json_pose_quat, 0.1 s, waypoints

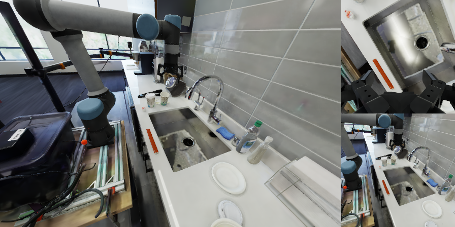R 436 16 338, 0 0 -100, 90 -43 0, 85. Camera 201 -607 565, 31 77 -56, 94 -34 5
{"arm": {"position": [0.436, 0.016, 0.338], "rotation": [0.000, 0.846, 0.533, -0.001], "gripper": 0.085}}

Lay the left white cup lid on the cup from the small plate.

{"arm": {"position": [0.507, -0.087, 0.305], "rotation": [0.000, 0.866, 0.500, -0.001]}}
